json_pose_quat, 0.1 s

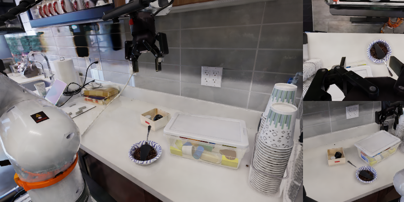R 316 -24 416, -17 -17 -97, -11 98 -15, 86. Camera -51 -382 540, 67 63 -40, 66 -75 -7
{"arm": {"position": [0.316, -0.024, 0.416], "rotation": [0.088, 0.046, -0.992, 0.080], "gripper": 0.086}}

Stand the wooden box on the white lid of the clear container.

{"arm": {"position": [0.326, -0.014, 0.377], "rotation": [0.083, 0.039, -0.993, 0.074], "gripper": 0.045}}
